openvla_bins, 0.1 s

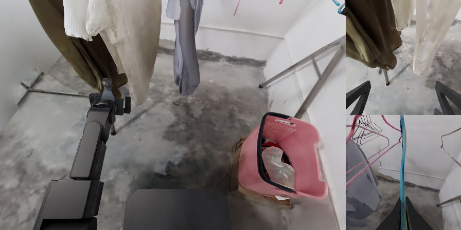R 390 -284 340, -9 -75 66, 100 -8 4, 6. L -241 -72 640, -8 -46 88, 99 8 13, 99. Base. Camera 1306, 0 -50 -86

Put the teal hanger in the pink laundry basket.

126 127 124 127 127 128 0 128 128 128 128 128 128 253 128 128 128
